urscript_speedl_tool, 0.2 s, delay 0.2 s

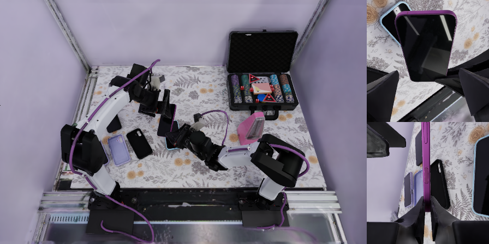R -70 833 420, -65 24 72, 53 82 20, 8. L -102 782 489, 52 83 21, 83 -43 -34, 86. Camera 965, -1 87 50, 100 1 0

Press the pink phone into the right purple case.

speedl(in_tool([0.001, -0.001, 0.000, 0.00, 0.00, 0.00]), a=5) # right
rq_move(255) # right
speedl(in_tool([0.003, 0.003, 0.013, -0.02, 0.04, 0.00]), a=5) # left
rq_move(7) # left
